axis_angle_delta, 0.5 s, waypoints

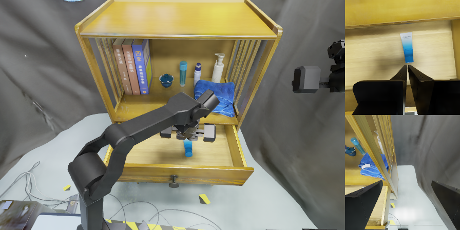R 348 -299 448, 77 1 -64, 1 -100 0, 86. L 335 33 204, 37 -2 -93, -7 -100 -1, 2. Camera -45 71 719, 69 3 -72, 4 -100 0

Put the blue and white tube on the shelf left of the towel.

right position: 0.0 0.0 0.0
left position: 0.9 -1.9 -8.2; rotation: -0.02 -0.84 0.55 9.4; gripper: 6.6
